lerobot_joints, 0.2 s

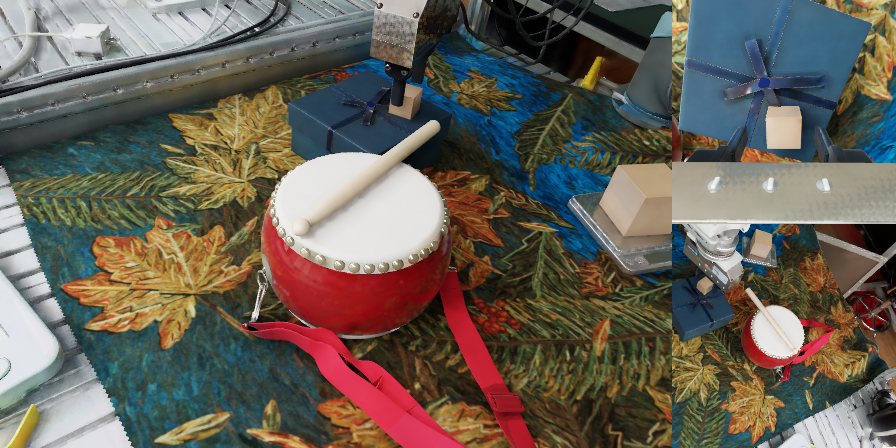R joints -33 -98 113 -105 -90 30, 405 -135 111, 0 1 -100, -89 -45 0, 58. Camera 850 320 445, -45 -59 -67, -82 56 6
{"j1.pos": -33.4, "j2.pos": -98.3, "j3.pos": 113.2, "j4.pos": -104.6, "j5.pos": -90.2, "j6.pos": 29.9, "grip.pos": 53}

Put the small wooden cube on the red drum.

{"j1.pos": -33.4, "j2.pos": -98.1, "j3.pos": 113.9, "j4.pos": -105.5, "j5.pos": -90.2, "j6.pos": 29.9, "grip.pos": 53}
